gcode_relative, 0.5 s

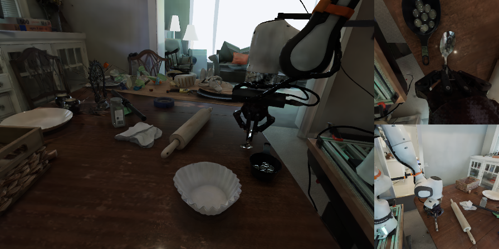R 365 -78 34, -2 1 -100, 98 -21 -3, 10. Camera 452 530 334, 19 -89 -42, -97 -23 5

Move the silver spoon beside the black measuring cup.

G91 G1 X0.1 Y-0.7 Z-12.9 A0.0 B0.0 C0.0 S0.4
